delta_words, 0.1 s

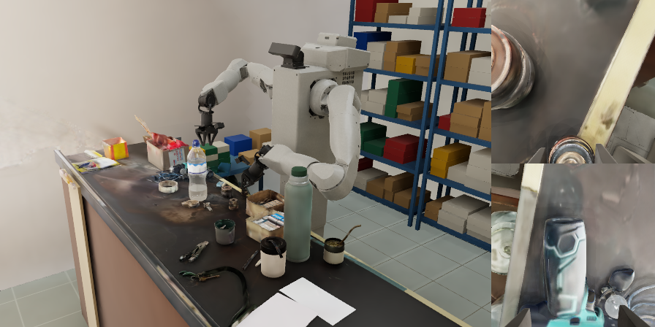R -190 667 2115, 1 97 -24, -68 -17 -72, 50. L -6 800 1896, -49 82 29, 51 1 86, 27. Camera 844, 0 34 94, 100 0 0

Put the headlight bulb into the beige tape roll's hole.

R right 0 tipaway 0 open 1 L right 1 up 5 near 6 tipaway 0 open 1
